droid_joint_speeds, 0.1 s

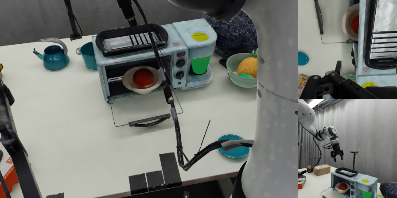R joints 18 17 2 -91 -18 107 111, 636 148 347, 8 -26 -96, 100 8 6, 88. Camera -109 197 722, 72 -9 -69, -15 -99 -4

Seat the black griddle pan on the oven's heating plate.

[0.01, 0.01, -0.01, 0.01, 0.01, 0.00, 0.00, 0.00]
